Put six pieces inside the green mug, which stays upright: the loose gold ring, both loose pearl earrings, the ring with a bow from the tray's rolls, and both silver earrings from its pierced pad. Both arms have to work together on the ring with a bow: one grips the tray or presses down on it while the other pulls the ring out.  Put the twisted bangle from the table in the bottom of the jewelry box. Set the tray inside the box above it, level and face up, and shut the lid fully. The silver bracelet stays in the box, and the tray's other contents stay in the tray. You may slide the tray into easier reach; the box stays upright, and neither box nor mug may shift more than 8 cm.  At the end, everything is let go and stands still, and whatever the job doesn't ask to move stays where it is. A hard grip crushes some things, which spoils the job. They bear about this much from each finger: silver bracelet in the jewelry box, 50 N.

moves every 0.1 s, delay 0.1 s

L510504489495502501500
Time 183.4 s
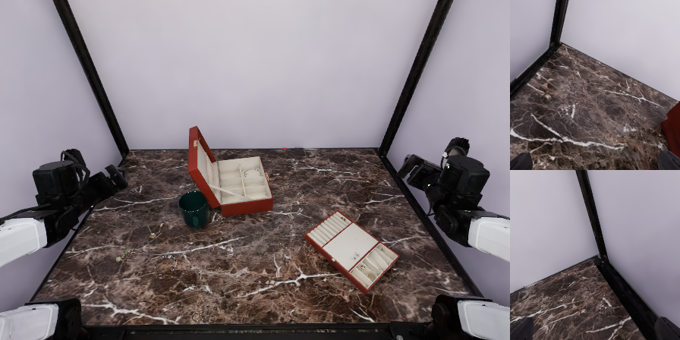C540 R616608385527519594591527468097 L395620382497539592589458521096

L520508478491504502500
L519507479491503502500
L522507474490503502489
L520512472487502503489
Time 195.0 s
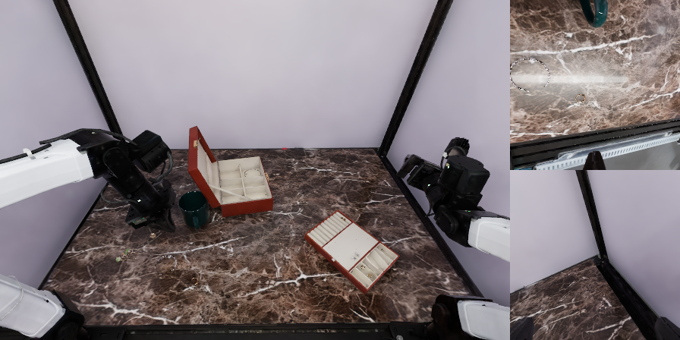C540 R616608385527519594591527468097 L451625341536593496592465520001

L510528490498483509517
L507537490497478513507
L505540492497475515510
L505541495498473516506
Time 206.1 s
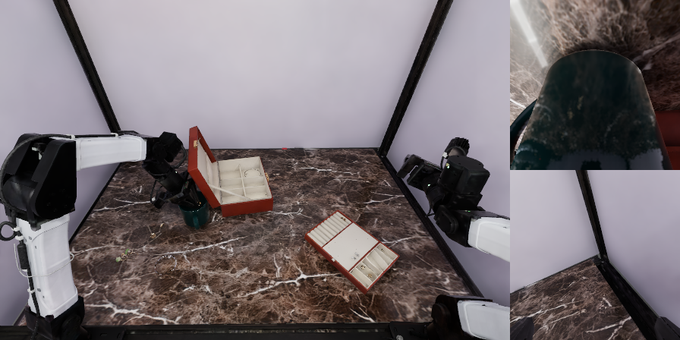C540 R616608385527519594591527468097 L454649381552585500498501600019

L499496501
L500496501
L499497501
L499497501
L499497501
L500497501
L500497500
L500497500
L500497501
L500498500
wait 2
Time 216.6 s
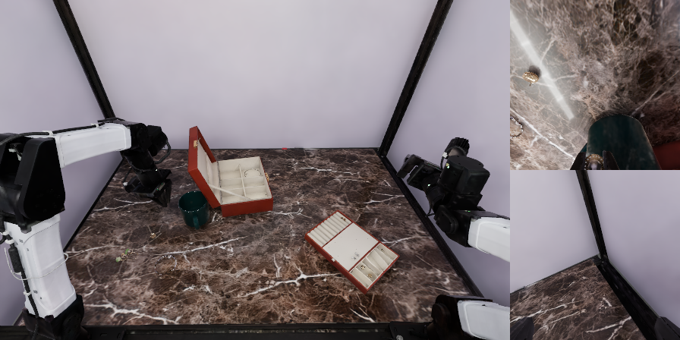C540 R616608385527519594591527468097 L432643378523597497524497597014

L525459500488486478500
L528470499492484479500
L531491498497482481500
L534504503502481483500
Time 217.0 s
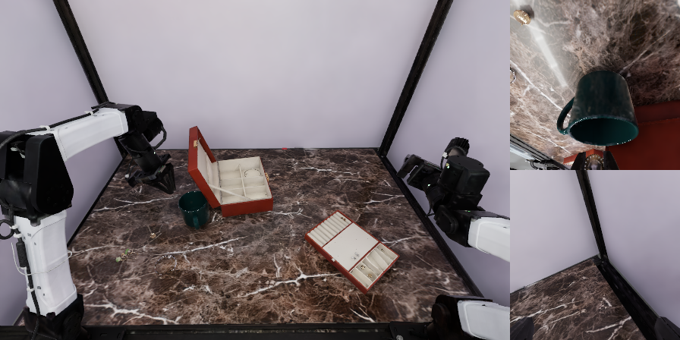C540 R616608385527519594591527468097 L438634380541591492512503599014

L533512506505486488500
L534506513509491490500
L528497517511495492500
L522497514509497494500
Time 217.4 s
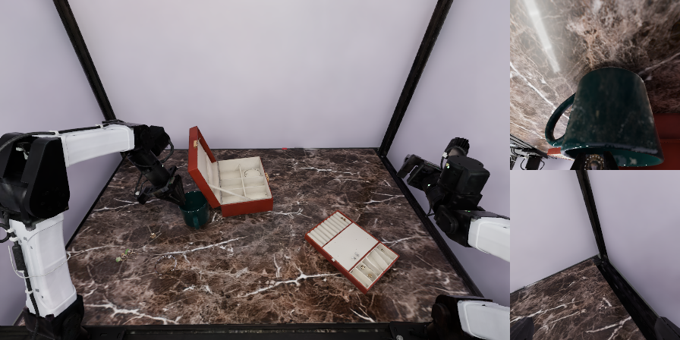C540 R616608385527519594591527468097 L446643378548587494500507600014

L517497511507498495500
L516498509506499496500
L513497507505499496500
L511498506504499497500
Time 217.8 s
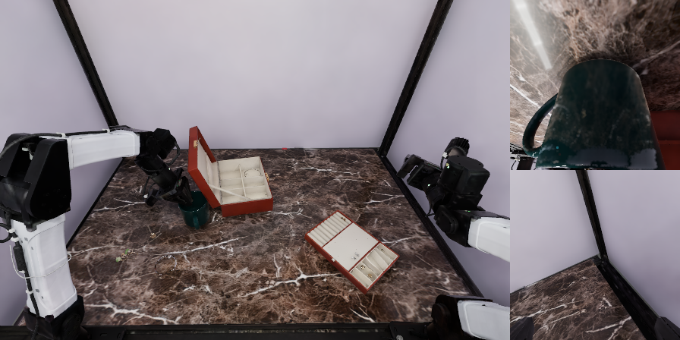C540 R616608385527519594591527468097 L450646379550587498498503600014

L510499505504499497500
L510499505503500497500
L510500504503500497500
L510500505503501498500
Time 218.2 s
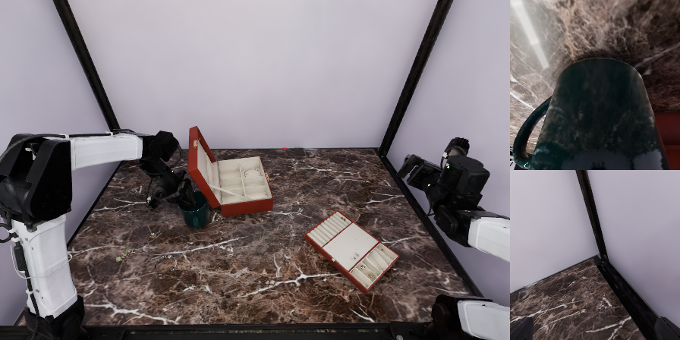C540 R616608385527519594591527468097 L452647380551586500497502600014

L509501505503500498500
L508500504
L506499504
L504498504
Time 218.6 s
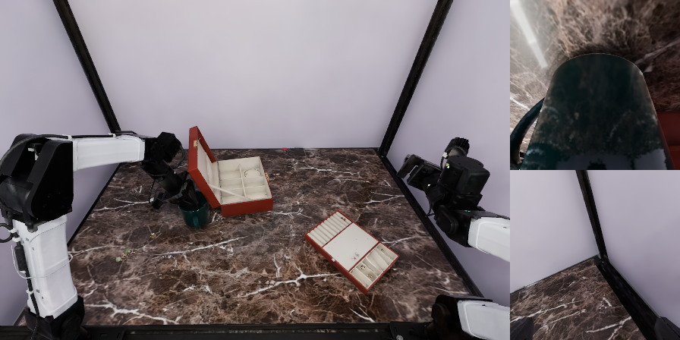C540 R616608385527519594591527468097 L453648380551586501497501600014

L503497504
L503497503
L503497503
L503497503
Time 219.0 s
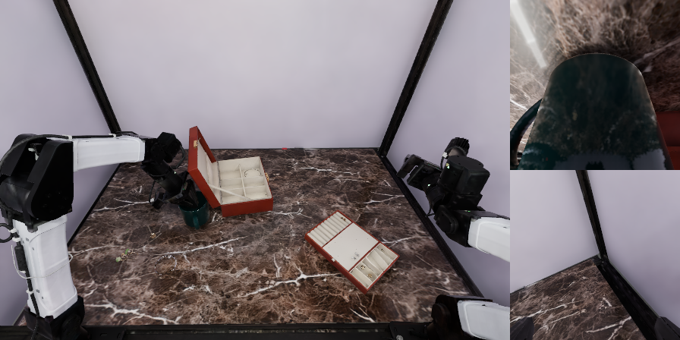C540 R616608385527519594591527468097 L454649380552586502497500600014

L503497502
L502497502
L502497501
L501497501
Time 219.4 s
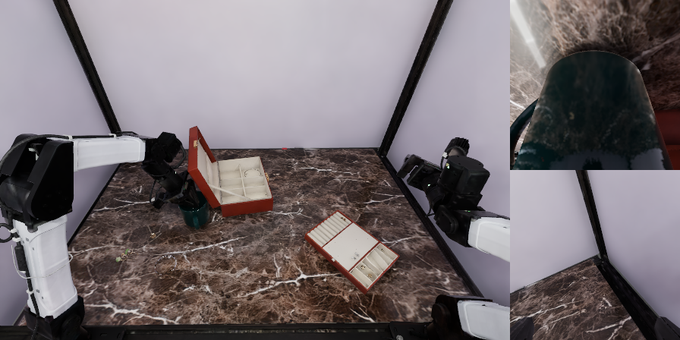C540 R616608385527519594591527468097 L454648380552585502497500600014

L501497501
L501497501
L501497501
L501497501
L501498502
L501498501
L500498502
L500498502
L500498502
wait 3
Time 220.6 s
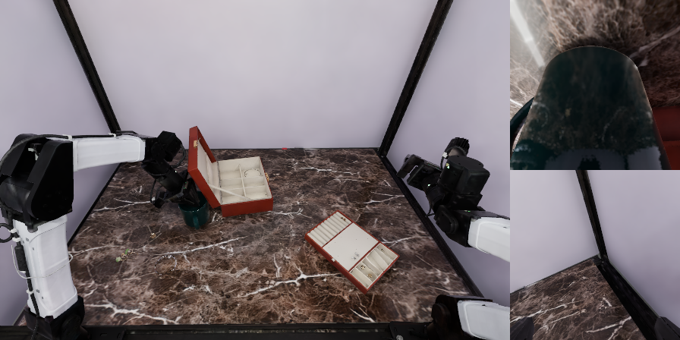C540 R616608385527519594591527468097 L454648381552585502497499600014

hold
L500500500499500500514
L500500499499500500508
L500500499499500500505
L499501498
